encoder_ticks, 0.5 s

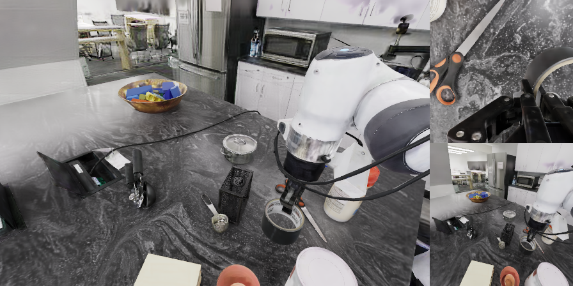R joints 2 -12 23 -141 5 130 23, 411 195 85, -1 -1 -100, 5 100 -1, 8. Camera 388 571 483, 44 -70 -56, -83 -55 4
2072,1913,2312,448,2109,3523,2315,8

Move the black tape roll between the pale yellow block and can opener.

2082,1891,2303,438,2126,3515,2300,0
